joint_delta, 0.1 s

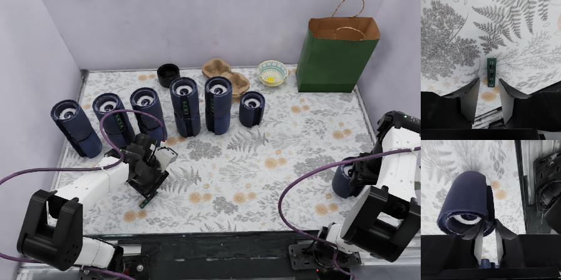R joints -32 76 67 -84 8 79, 167 -397 151, -11 -10 -99, -93 37 7, 18. L joints -23 82 47 -41 4 19, 225 210 43, 20 -15 -97, -68 -74 -2, 34. Camera -178 11 952, 54 -1 -84, -6 -100 -3

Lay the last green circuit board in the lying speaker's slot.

R589473548484524459482 L500500500500500500501
